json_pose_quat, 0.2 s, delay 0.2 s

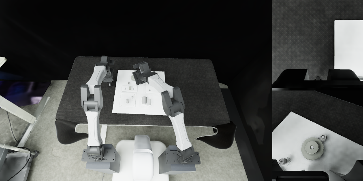R 533 10 26, 57 35 -75, 48 -88 -4, 55. L 502 241 39, 36 -1 -93, -1 -100 0, 7. Camera -122 18 969, 52 2 -85, 3 -100 -1
{"right": {"position": [0.533, 0.010, 0.026], "rotation": [0.106, -0.907, -0.225, -0.341], "gripper": 0.055}, "left": {"position": [0.502, 0.241, 0.039], "rotation": [0.002, 0.983, -0.004, 0.183], "gripper": 0.007}}

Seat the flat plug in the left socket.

{"right": {"position": [0.523, -0.019, 0.090], "rotation": [0.132, -0.869, -0.271, -0.391]}, "left": {"position": [0.490, 0.180, 0.071], "rotation": [-0.001, 0.981, -0.004, 0.194], "gripper": 0.000}}
